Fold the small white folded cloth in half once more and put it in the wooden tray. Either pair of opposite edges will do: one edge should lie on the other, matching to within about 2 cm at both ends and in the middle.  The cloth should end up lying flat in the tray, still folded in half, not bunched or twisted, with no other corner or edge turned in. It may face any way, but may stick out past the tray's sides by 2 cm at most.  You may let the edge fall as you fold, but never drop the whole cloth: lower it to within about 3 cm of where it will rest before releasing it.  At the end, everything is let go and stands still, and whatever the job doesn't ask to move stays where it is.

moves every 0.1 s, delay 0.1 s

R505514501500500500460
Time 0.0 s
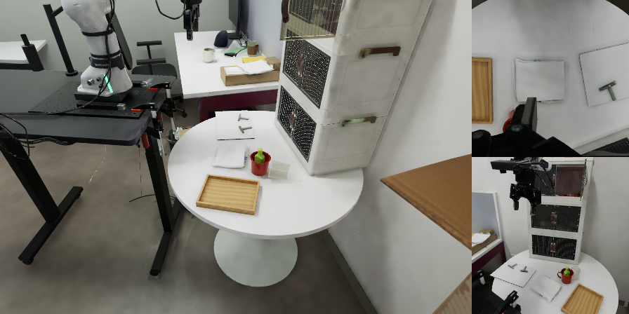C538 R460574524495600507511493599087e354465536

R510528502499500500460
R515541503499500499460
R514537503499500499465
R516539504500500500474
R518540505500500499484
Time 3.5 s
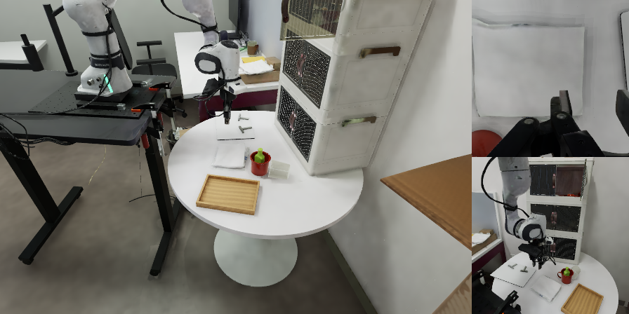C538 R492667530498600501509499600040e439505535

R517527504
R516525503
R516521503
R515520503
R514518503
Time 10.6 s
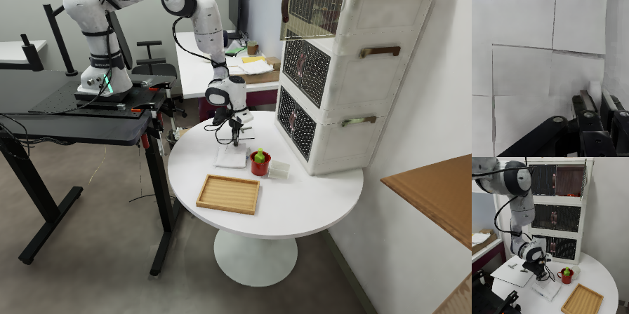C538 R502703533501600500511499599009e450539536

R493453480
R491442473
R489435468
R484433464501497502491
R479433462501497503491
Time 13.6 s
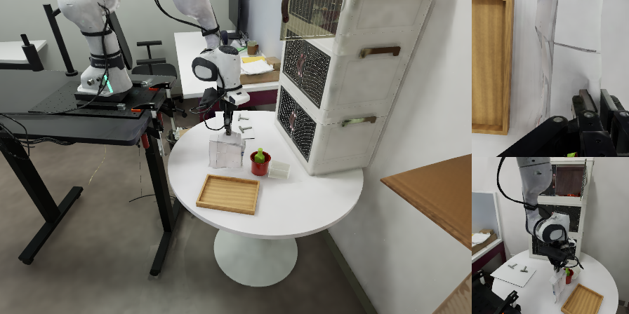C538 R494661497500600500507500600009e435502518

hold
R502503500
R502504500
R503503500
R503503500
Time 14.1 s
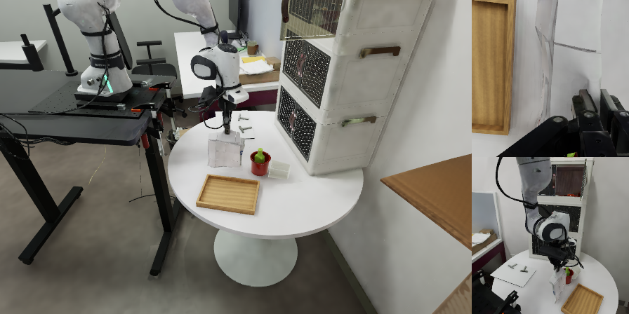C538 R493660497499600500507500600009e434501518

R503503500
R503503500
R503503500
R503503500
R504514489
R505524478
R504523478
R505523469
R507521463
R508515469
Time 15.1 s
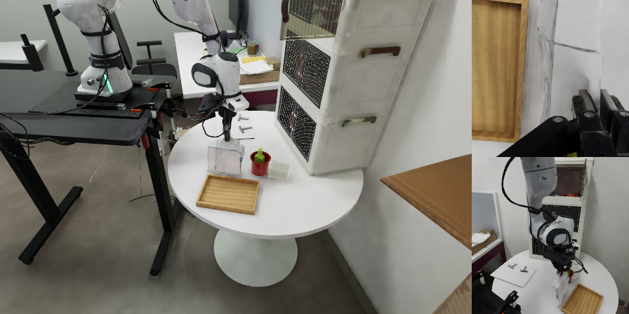C538 R493666490499600500507500600009e436507514

R508513465
R507513462
R507510468
R505512464
R504513461
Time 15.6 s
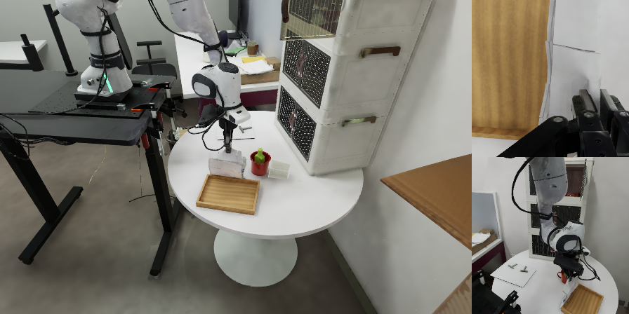C538 R494670476500600499507501600009e436513507

R503512467
R502516465
R502519464
R503517471
R502520469
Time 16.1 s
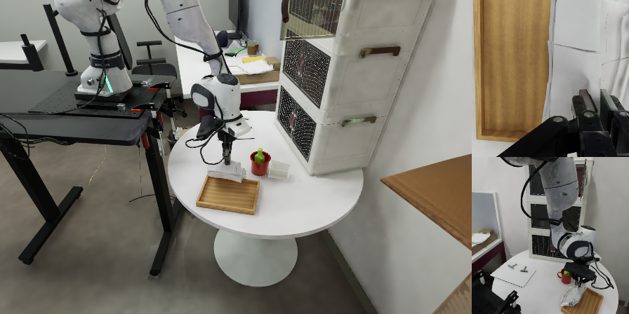C538 R494674462500600499507501600009e435519500

R501522467
R502518475
R502520474
R502522474
R502522475
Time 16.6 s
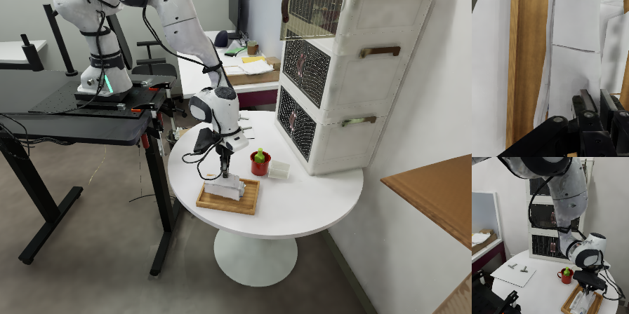C538 R492681450499600499507501600009e434527494

R502522476
R504518489
R506514501
R509512519
R511511532
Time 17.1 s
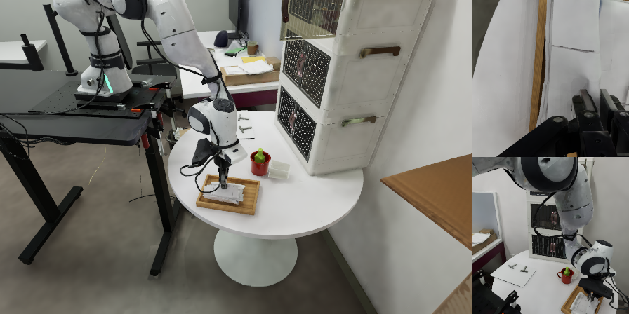C538 R491687444499600499507501600009e434534491

R512511539
R511510542
R508507531
R505506528
R504506525499503499491
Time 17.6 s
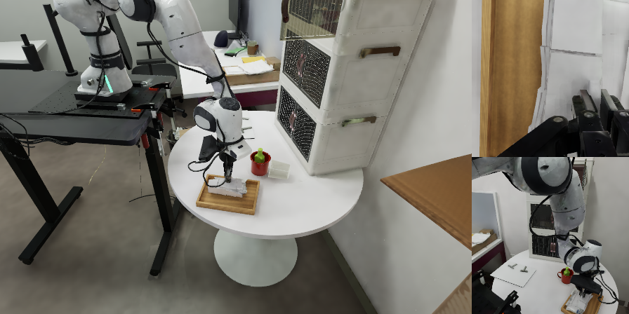C538 R495690456499600501505499600009e436536494

R502505521499503499491
R502506520499503499491
R502507519
R501507517
R501507514
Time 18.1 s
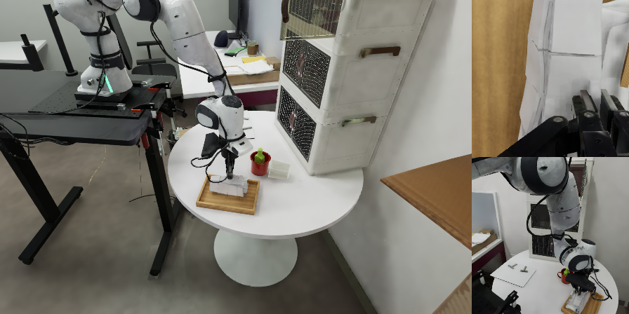C538 R496692462499600500505500600009e438536497

R500507513
R500508512
R500508511500503499491
R501506509499503498491
R502505508499503498491
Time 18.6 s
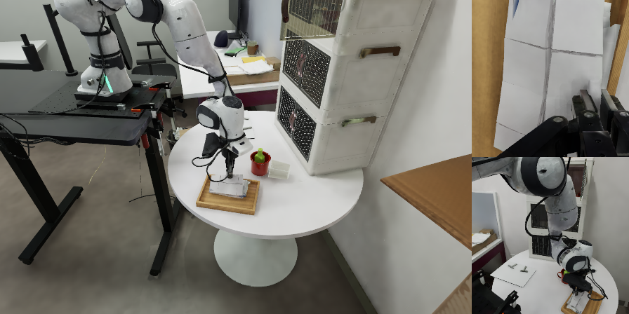C538 R496694466498600501505499600009e439537499

R503504508499503498491
R503503507499503498491
R502502506500503499491
R502501505
R502501504
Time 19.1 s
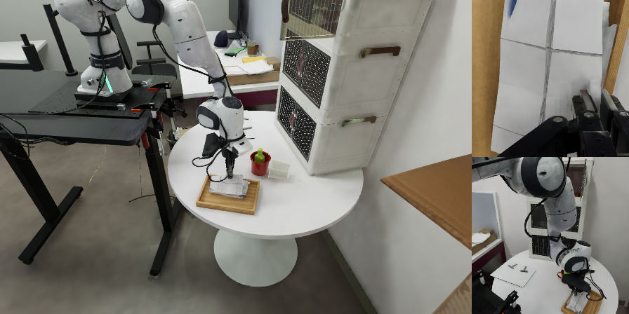C538 R496695467499600500505500600009e439538499

R502501504
R502500504
R502501504
R502501504
R501500503
hold
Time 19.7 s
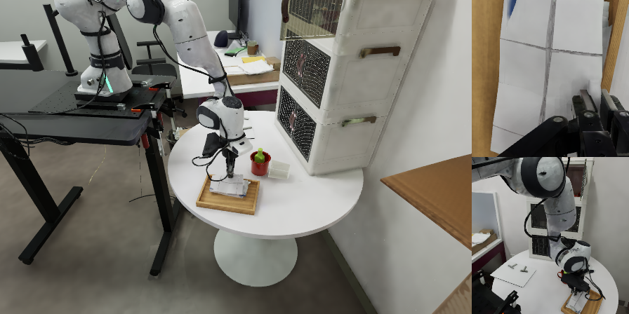C538 R497695468499600501507499600009e440538499

hold
hold
hold
hold
hold
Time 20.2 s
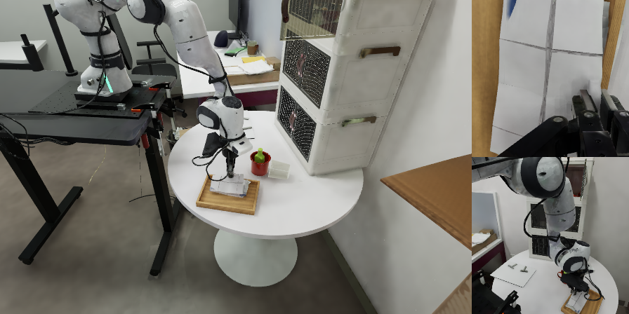C538 R497696468500600500508500600009e440538500

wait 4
R498501492
R497502485
R497502486500499500519
R499502488500499500519
R501502492500499500519
R502502495500498500510
R503502496
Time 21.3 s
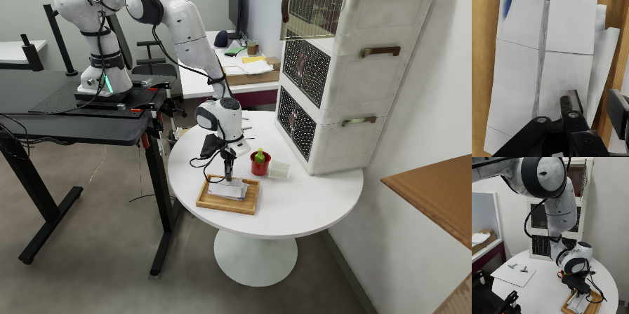C538 R495696466499600500509500600028e439538498

R503502496
R503502496
R502503497
R501503498
R500503499
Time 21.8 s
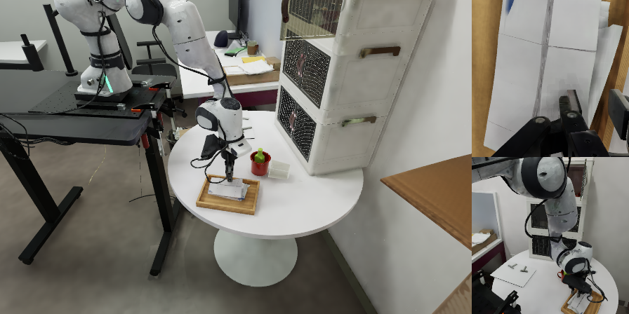C538 R496696465500600500507500600028e439538498

hold
hold
R499488501500500500512
R499475501500500500512
R496459501500500500540
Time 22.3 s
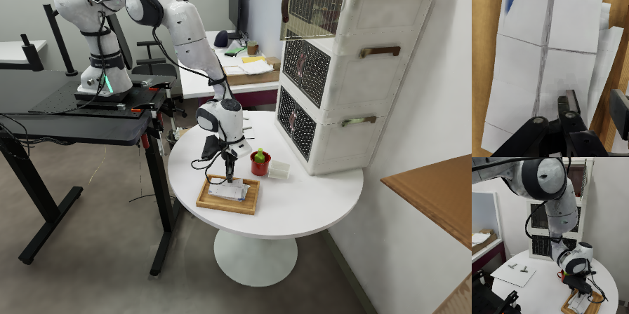C538 R496696464500600500507500600035e439538498

R493445502500500500540
R486433504501500501540
R481426507501500502538
R477422509501500502529
R475422510501500502521
